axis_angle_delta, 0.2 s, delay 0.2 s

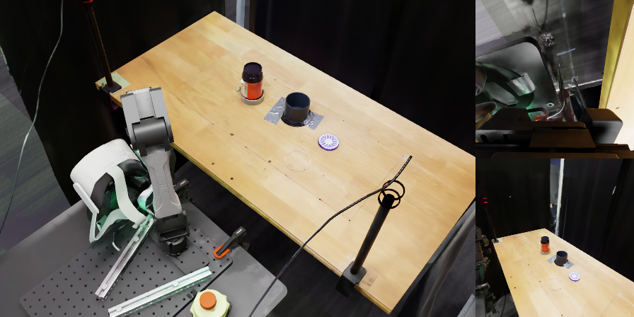R 110 175 32, -4 -26 -96, 97 -23 2, 35. Camera -297 -553 1137, 43 45 -78, 73 -69 0

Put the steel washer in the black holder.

position: -0.6 0.2 -1.6; rotation: -0.29 0.57 -0.77 2.0; gripper: 3.4
